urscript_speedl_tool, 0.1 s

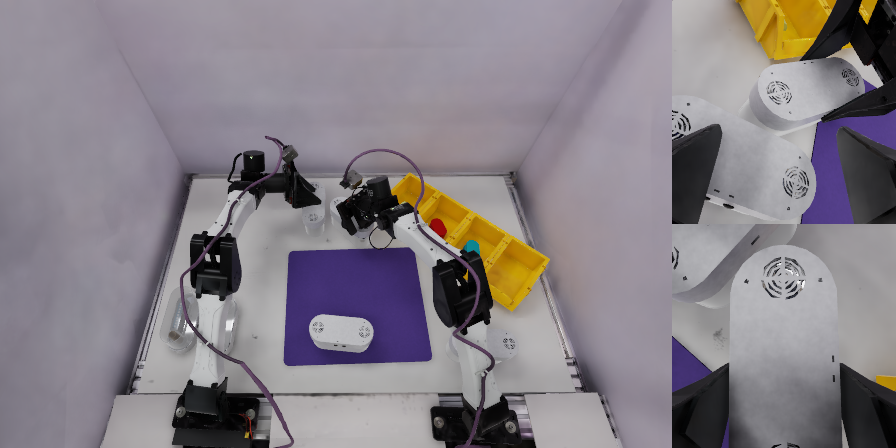R 41 899 612, -53 63 56, 73 1 68, 70. L -74 847 661, 97 18 17, 24 -47 -85, 86. Camera 989, -1 84 55, 100 1 0

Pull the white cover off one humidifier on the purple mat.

speedl(in_tool([0.024, 0.003, -0.012, -0.01, 0.03, -0.01]), a=5) # right
rq_move(175) # right
speedl(in_tool([0.000, 0.000, 0.000, 0.00, 0.00, 0.00]), a=5) # left
rq_move(20) # left
